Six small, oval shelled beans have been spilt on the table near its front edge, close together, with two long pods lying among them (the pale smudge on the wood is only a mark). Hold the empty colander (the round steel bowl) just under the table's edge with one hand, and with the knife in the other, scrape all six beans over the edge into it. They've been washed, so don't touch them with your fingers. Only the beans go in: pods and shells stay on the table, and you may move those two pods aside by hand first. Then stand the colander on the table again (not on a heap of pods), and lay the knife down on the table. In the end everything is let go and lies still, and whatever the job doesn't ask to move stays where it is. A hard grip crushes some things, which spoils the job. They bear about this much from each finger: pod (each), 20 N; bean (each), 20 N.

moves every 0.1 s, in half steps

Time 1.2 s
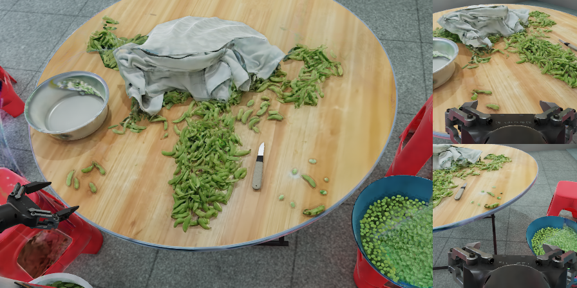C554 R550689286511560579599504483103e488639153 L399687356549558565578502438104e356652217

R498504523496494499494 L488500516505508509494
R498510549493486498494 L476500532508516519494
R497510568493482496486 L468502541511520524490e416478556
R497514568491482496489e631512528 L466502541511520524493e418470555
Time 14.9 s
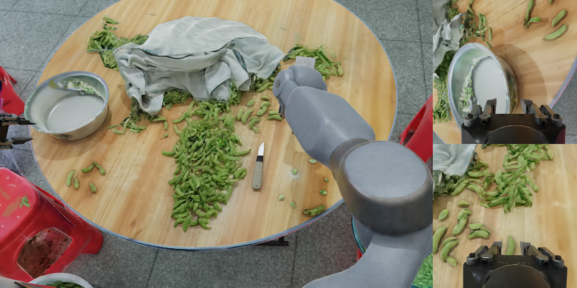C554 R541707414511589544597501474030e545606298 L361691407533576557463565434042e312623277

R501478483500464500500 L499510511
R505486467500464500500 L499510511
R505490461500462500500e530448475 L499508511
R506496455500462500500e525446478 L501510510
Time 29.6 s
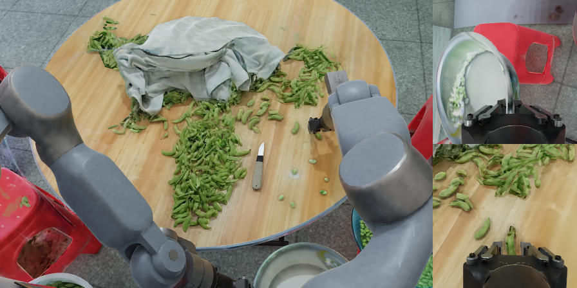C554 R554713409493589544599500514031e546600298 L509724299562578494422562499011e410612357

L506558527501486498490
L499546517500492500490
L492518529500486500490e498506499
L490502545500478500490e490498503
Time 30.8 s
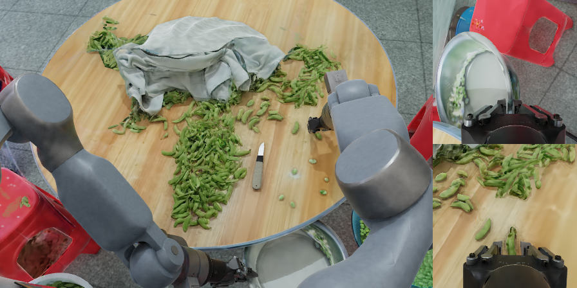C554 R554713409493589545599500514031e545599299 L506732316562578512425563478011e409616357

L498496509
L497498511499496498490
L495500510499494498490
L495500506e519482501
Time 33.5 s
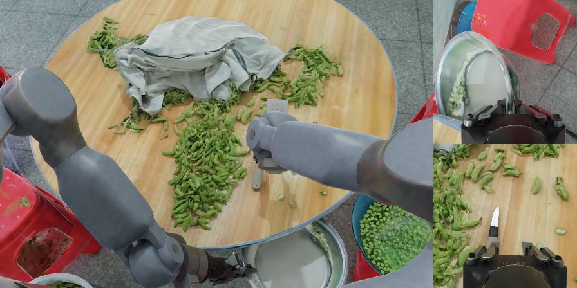C554 R521706380505592540599500488036e553580289 L505731318562577514426563476011e412612357

R462502469
R474502481500502500500
R479500485
R481502485498502501500
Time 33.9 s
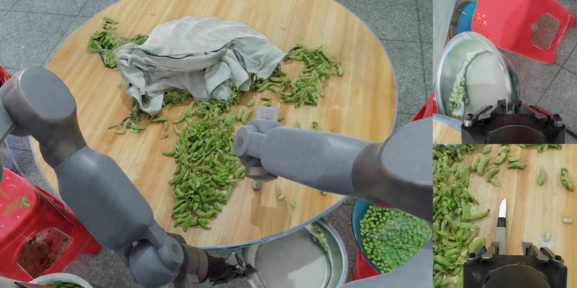C554 R516706376506592539599500485036e553580290 L505731318562577514426563476011e412612357

R481502485e507514496
R485500490500502500500e509516495
R486504487
R486504487
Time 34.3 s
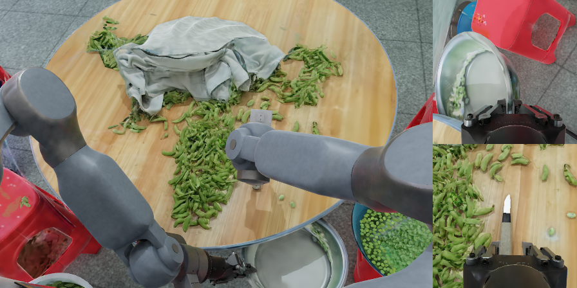C554 R513706374506592539599500483036e553582289 L505731318562577514426563476011e412612357

R488502489498502501500
R488504489
R490502493
R492502494e507514496
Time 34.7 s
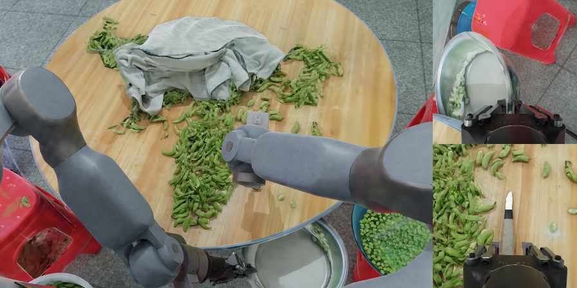C554 R511706372507592538598500482036e553582289 L505731318562577514426563476011e412612357

R495502497e507514496
R499504496
hold
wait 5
R500512506500504500500
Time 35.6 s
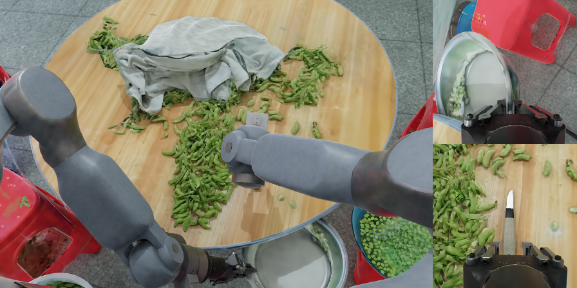C554 R511707372507592538598500482036e554584289 L505731318562577514426563476011e412612357

R499520511
R499520511
R500516508
R502514506e504522501
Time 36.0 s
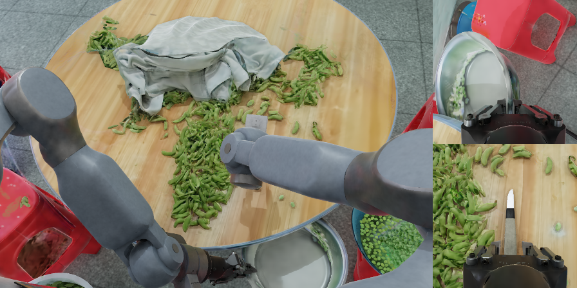C554 R511710373507592538598500481036e553587291 L505731318562577514426563476011e412612357

R501516504e504524499
R501514502
R503512503
R501512504
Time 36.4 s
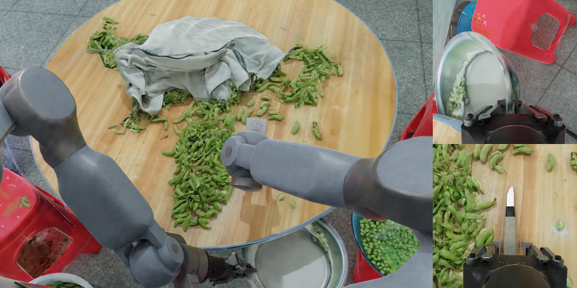C554 R511713373507592538598500481036e553590291 L505731318562577514426563476011e412612357

R501508502
R500504500500502500464
R501500502500502500464
R501502502500502500475
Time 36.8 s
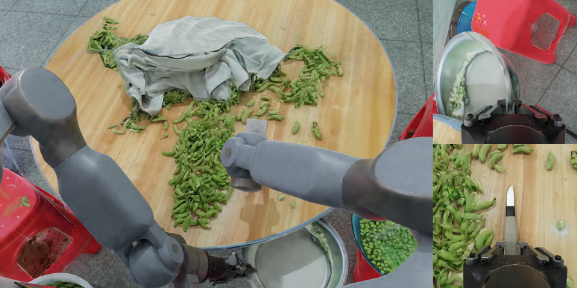C554 R511714374507592538598500480022e553590291 L505731318562577514426563476011e412612357

R501502502500500500479
R500502500500500500479
R500502500500500500479
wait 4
R499486496501504502490
R498472494501508504490
R494466493504520507490
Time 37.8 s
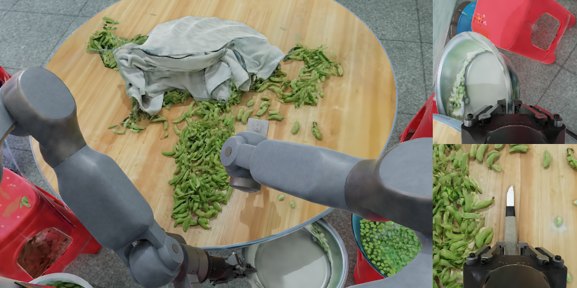C554 R511713372507593537597501477022e554590290 L505731318562577514426563476011e412612357

R492466494505530511490
R488476487504532513490e526534474
R490482488506534513490e529548471
R486490481504534513490
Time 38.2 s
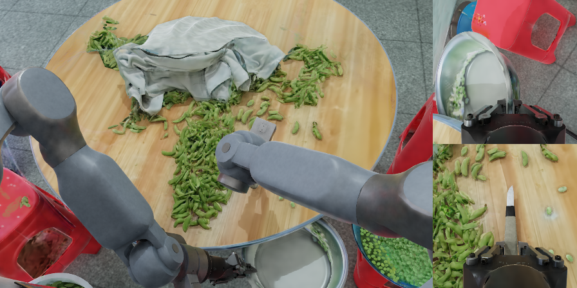C554 R510708370510592539587511452022e559596285 L505731318562577514426563476011e412612357

R484490480504532513490
R486490479506532513490e518550476
R486494475504534513490e519564472
R481500470504534513490
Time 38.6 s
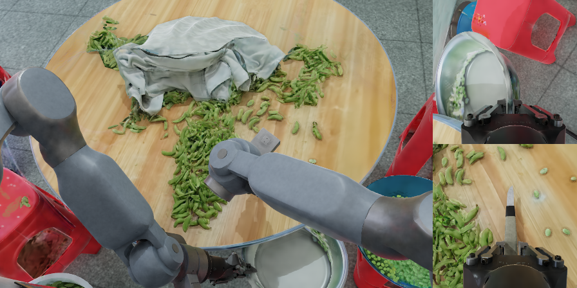C554 R508707365512591539571520432022e562605281 L505731318562577514426563476011e412612357

R482500474504532513490
R487500483502518508490e507544481
R492498488502516506490e506550479
R490498486503522510490
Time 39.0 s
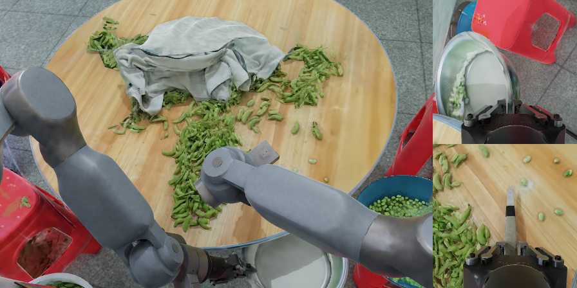C554 R506708362513591539559524423022e562612278 L505731318562577514426563476011e412612357

R490498488503520510490
R494496493502510506490
R496496493501510504490e502532485
R497496490504514505490e501538483
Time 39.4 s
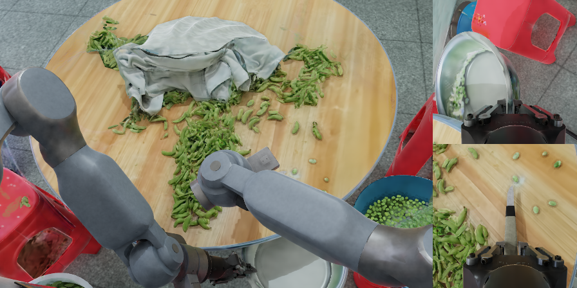C554 R505708359513591539548528417022e562617276 L505731318562577514426563476011e412612357

R492500488502516508490
R495498489502516506490
R494494495503512503490
R495496497e498518492
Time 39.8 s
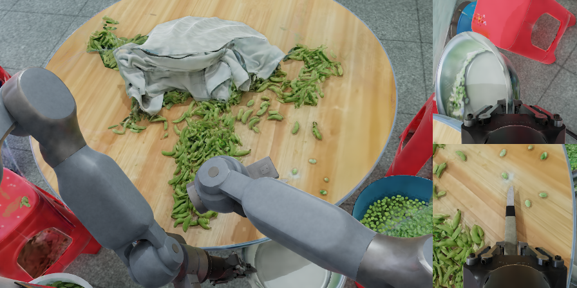C554 R504708357514591538539531413022e562621275 L505731318562577514426563476011e412612357

R497494503e500516494
R499496502
R501494504
R501494504
R503496503
R501496502
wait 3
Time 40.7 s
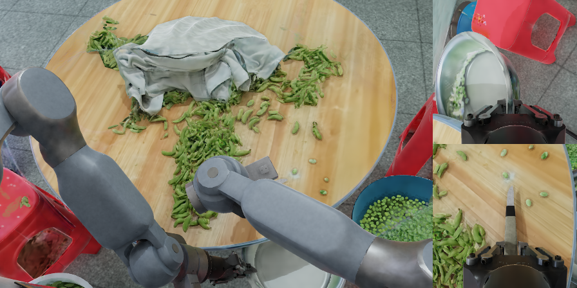C554 R504708357514591539539531413022e562623274 L505731318562577514426563476011e412612357

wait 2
R501508498
R501518496
R502526491
R502530487 Le522480498
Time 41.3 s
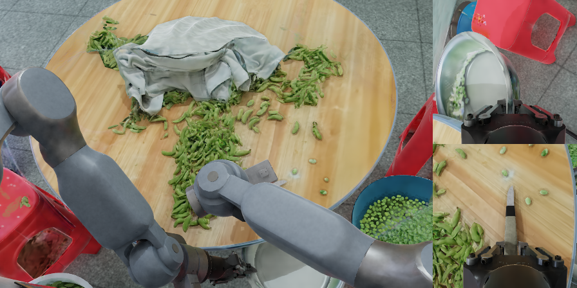C554 R503710357513591539539532414022e562624273 L505731318562577514426563475011e412612357

R508518479e506520477 Le527478498
R514510471e512516469
R515504460
R516504456
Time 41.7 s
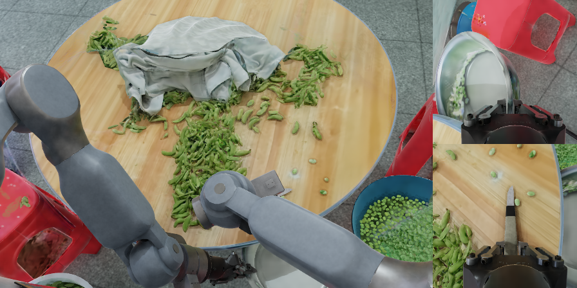C554 R507712351514591539538531413022e565625267 L505731318562577514426563476011e415610357

R516504454 Le522482498
R515506452 Le526480497
R518504453
R518504453e516510447
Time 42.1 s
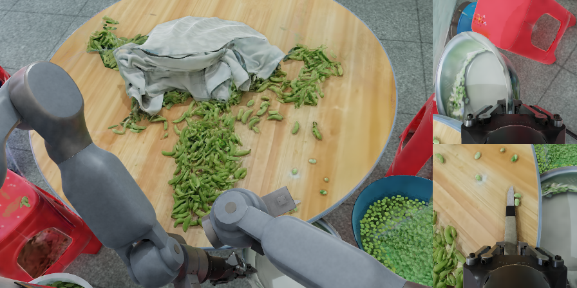C554 R511712343514591539539532413022e569624259 L505731318562577514426563476011e417608357

R517504451e515512446
R515506450
R516502454 Le516486497
R516502454 Le516486497
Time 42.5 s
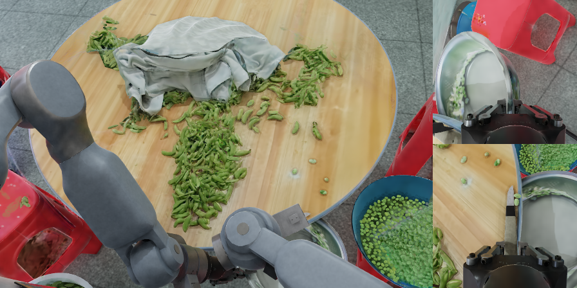C554 R515712335514591539538532413022e572625250 L505731318562577514426563475011e418607356

R507486473
R498468492e503500489
R495464533501498502490e496506514
R495478556501496502490
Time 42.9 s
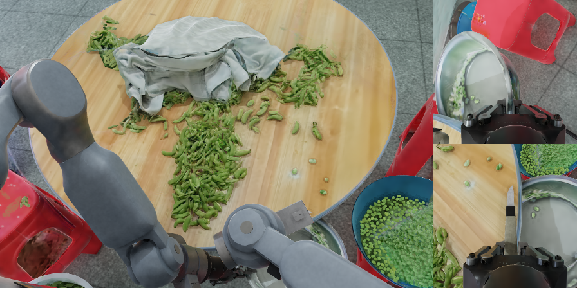C554 R515706335513591539540531414022e572624249 L505731318562577514426563476011e419606356

R503492568
R508498571499498498490
R510504570 L521500506500498500490e519494494
R511502572500498500490 L539500512500496500490e529498492
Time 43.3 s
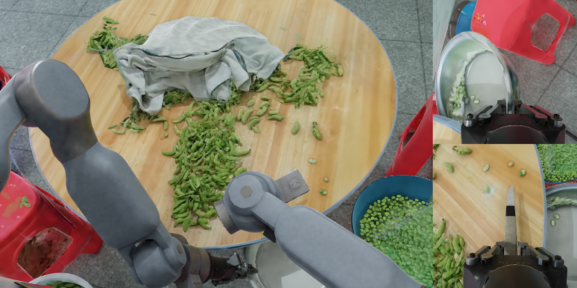C554 R516706349512591539542531415022e569625258 L507732318561578514426563475011e421606356

R511502572500496500490 L553496518502494499490
R510502570 L554498520500492500490
R507502544 L534500511
R507502538 L528502509500496500490
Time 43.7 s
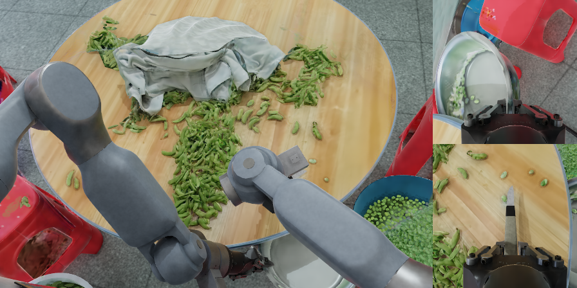C554 R517706361512591539543531415022e566625265 L516731322561578517427563472011e426606354

R504506541500498500490 L527504507
R503502545 L531498508500496500490
R505502526 L519500507
R500504521 L518500503
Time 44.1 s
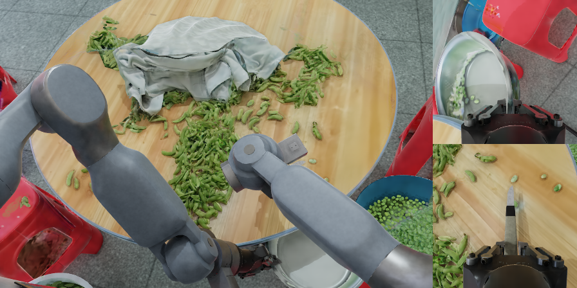C554 R517706367511591540544531416022e564626268 L520731323560578518428563471011e428607353

R495508520 L516502504500496500490
R493506519 L518500503
R496506516498498501490 L513502502
R498504513 L511500503
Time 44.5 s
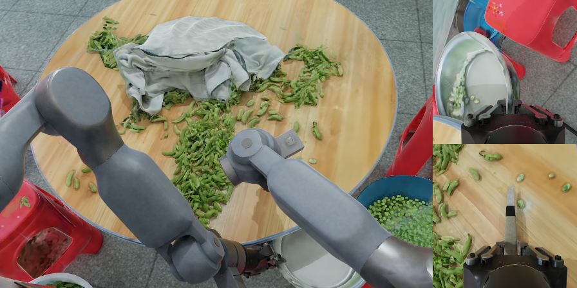C554 R516707371511591539545531416022e562626272 L523731324560577520428563470011e430608352

R498504513 L509500502
R497504511 L510500499500498500490
R495504512 L511500501
R498504509 L509502502
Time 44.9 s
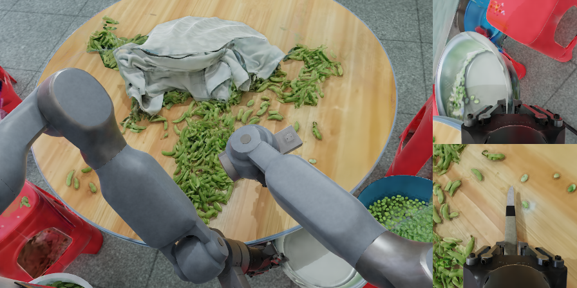C554 R516708373511591539545530416022e561626273 L525731324560577520429563470011e431608352

R497502505 L504502501
hold
L501502496
hold
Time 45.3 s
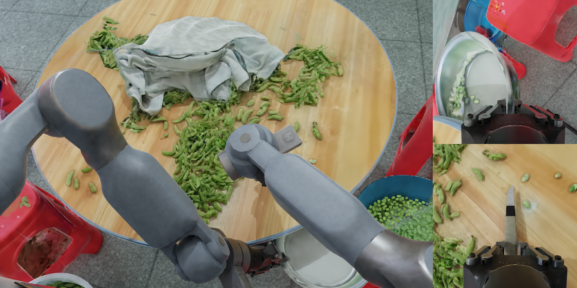C554 R516708374511591539545531416022e561627274 L526731324560577520429563470011e431608352

hold
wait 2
R499510498500498500490
R500518494500494500490
R500528487500492500490
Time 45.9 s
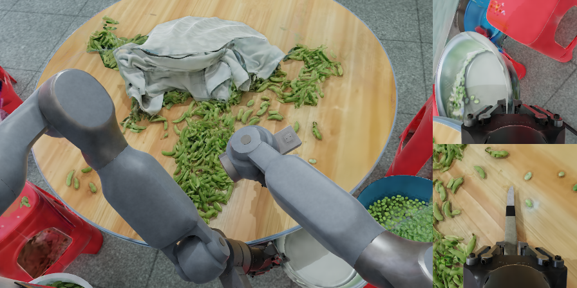C554 R515709374510591540547531417022e561627273 L526731324560577520429563470011e431609352

R504530484500494500490
R508518477
R514508471
R520504463
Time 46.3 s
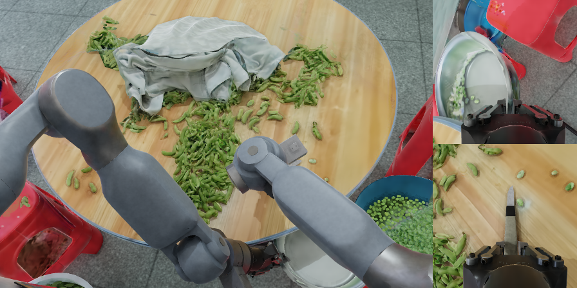C554 R517712371509591540549532418022e563627269 L526731324560577520429563469011e431609352

R523506458
R524504455
R523504456
R522504454
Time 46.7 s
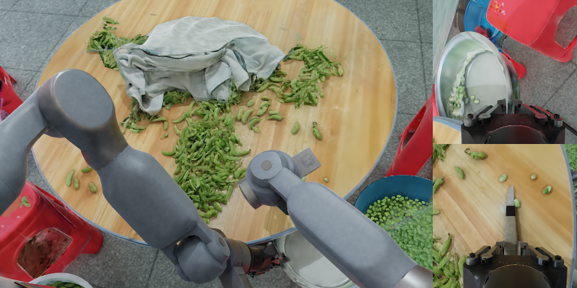C554 R523712362509591541548532418022e568626260 L526731324560577520429563469011e431609352

R522504454
R522504454
R523504456e513504450
R524504453e512506449
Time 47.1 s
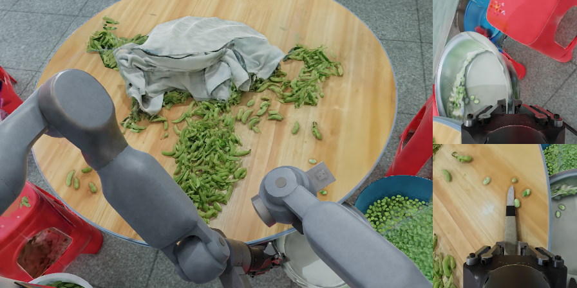C554 R528712354509591541549532419022e571625251 L526731324560577520429563469011e431609352

R522504454
R523504456
R523504456
R524504455
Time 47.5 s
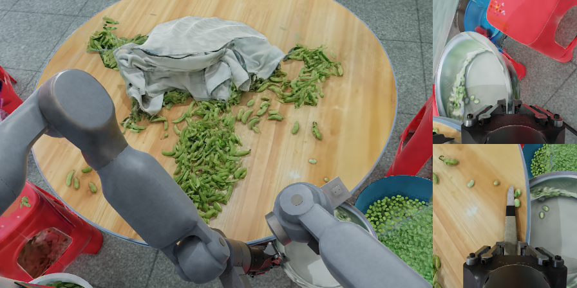C554 R533712345509591541549532419022e574623242 L526731324560577520429563469011e431609352

R522502454
R518494461
R512486471
R497472505
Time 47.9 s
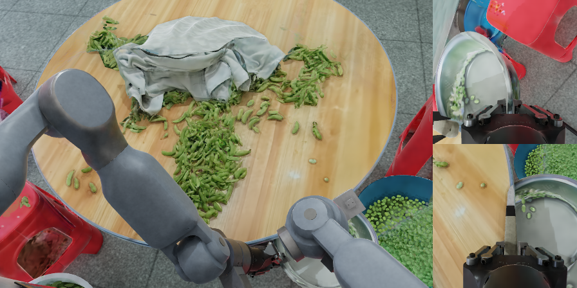C554 R537710339509591540549531418022e575621236 L526731324560577520429563469011e431609352

R487458535500504500490
R482468561502508499490e485526556
R489490568500512500490e479534564
R490506567498514501490
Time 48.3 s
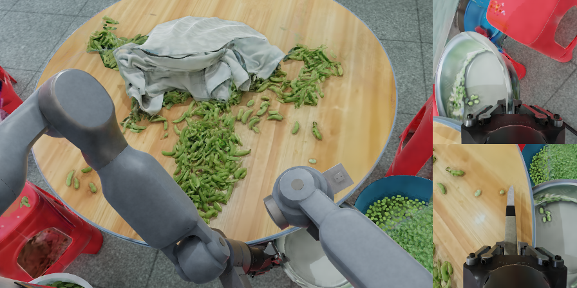C554 R533705349510591540545531416022e573624245 L526731324560577520429563469011e431609352

R492504567500514500490
R494500571502514499490
R495502568500514500490
R495502568499514498490
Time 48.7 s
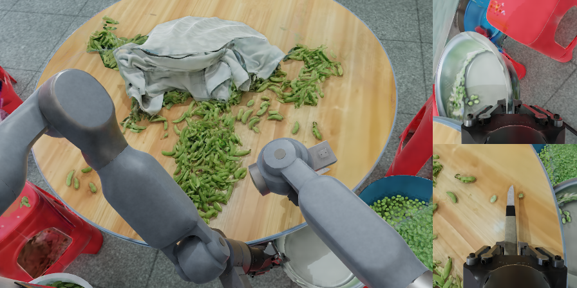C554 R530706365514591538536531412022e567628260 L526731324560577520429563469011e431609352

R495500568499514498490
R500500542500508500490
R502502535500508500490
R499504538500510500490
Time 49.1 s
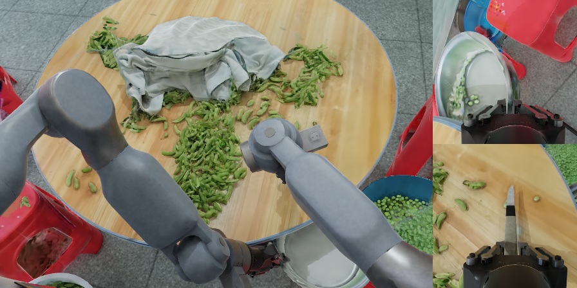C554 R529706374517591537530531410022e562629269 L526731324560577520429563469011e431609352

R493500542500508500490
R503500524e489486528
R501504518e494484521
R497506518
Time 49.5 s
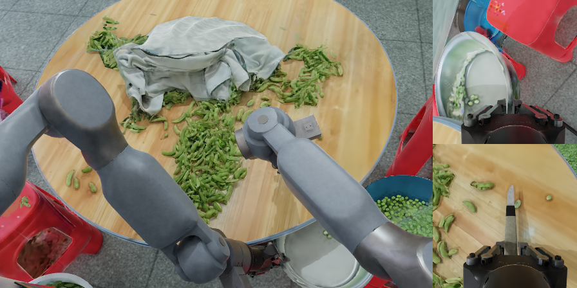C554 R528706380518591537528531409022e559628275 L526731324560577520429563469011e431609352

R492506515
R495506512500502500490
R497506511
R497506511
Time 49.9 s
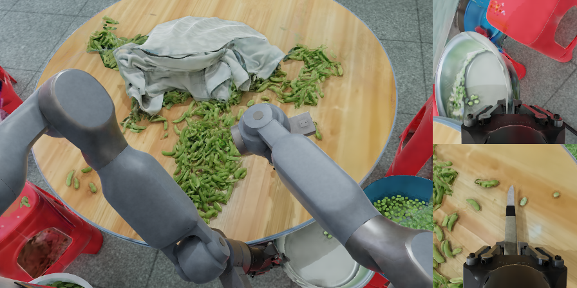C554 R527707383518591537527531409022e557628278 L526731324560577520429563469011e431609352

R496506509
R496504509
R498502507
hold
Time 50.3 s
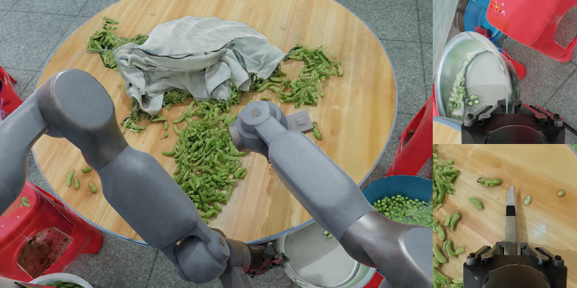C554 R526708385518591537527531409022e556628280 L526731324560577520429563469011e431609352

hold
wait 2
R502510499500504500490
R504518501498508501490
R504526501499508502490
